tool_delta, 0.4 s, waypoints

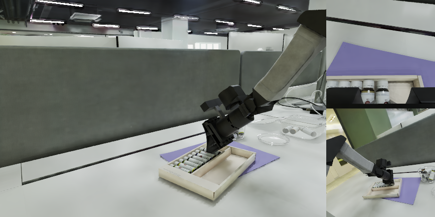R 159 307 686, -56 65 51, 68 1 73, 19. Camera 330, -1 21 98, 100 3 0

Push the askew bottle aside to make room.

R501502499500501500488
